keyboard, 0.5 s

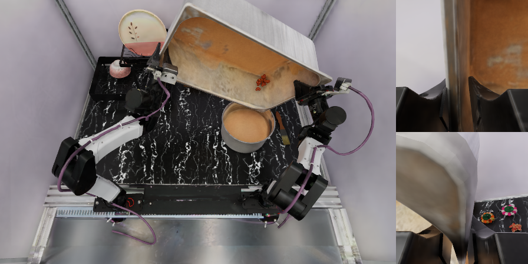R 373 608 535, -19 -24 95, 88 39 27, 15. L -112 484 569, 27 -60 75, 90 44 2, 21. Camera 937, 0 88 48, 100 0 0

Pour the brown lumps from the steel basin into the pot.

R> a1 f10 s49 i7 e10 j4 x15 L> d18 r21 w11 i6 e8 j4 x21
